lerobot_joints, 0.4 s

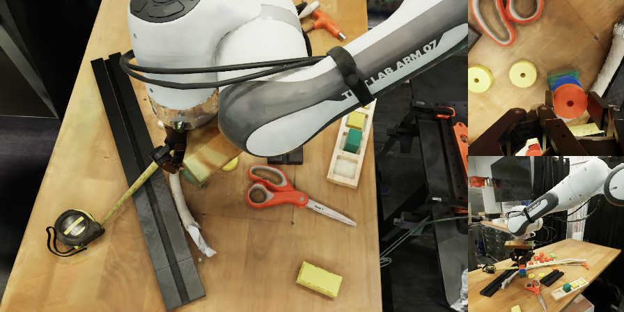R joints 20 29 -8 -93 4 123 55, 666 160 73, 0 0 -100, 70 71 0, 35. Camera 574 450 685, 5 -44 -90, -100 -8 -1
{"j1.pos": 20.1, "j2.pos": 29.4, "j3.pos": -7.8, "j4.pos": -92.8, "j5.pos": 4.3, "j6.pos": 122.8, "j7.pos": 55.0, "grip.pos": 44}

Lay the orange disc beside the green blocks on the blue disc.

{"j1.pos": 20.1, "j2.pos": 30.4, "j3.pos": -7.7, "j4.pos": -93.6, "j5.pos": 4.4, "j6.pos": 124.6, "j7.pos": 55.0, "grip.pos": 0}
